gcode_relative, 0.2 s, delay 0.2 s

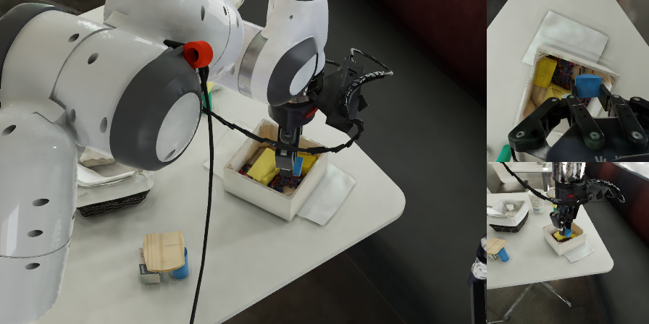R 462 -400 90, -8 1 -100, -94 33 8, 35. Camera -386 -210 1163, 62 -8 -78, -13 -99 0

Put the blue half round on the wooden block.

G91 G1 X-11.4 Y18.7 Z0.7 A0.0 B-0.1 C-4.8 S0.0
